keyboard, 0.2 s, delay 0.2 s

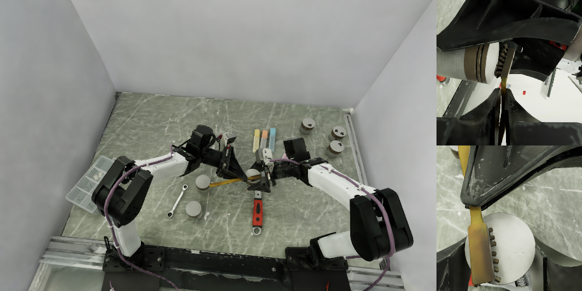R 112 790 354, -94 35 -3, -4 -2 100, 56. L 85 740 344, 95 24 -19, 24 -97 2, 6. Camera 901, 0 85 53, 100 0 0

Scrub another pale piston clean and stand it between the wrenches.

R> x41 L> d15 r3 s13 i1 e2 x6
